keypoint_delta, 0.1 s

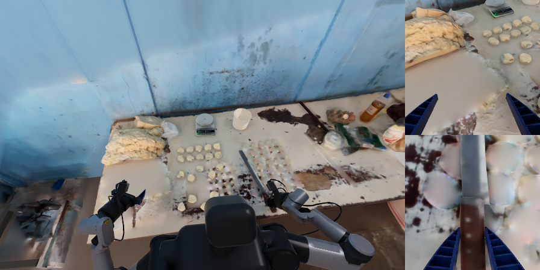R 376 1166 394, -14 91 39, 94 0 34, 35. L -395 976 395, 24 56 80, 95 2 -31, 102. Camera 1181, -2 79 62, 100 3 0

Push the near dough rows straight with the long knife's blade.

R499494500534500513467500489
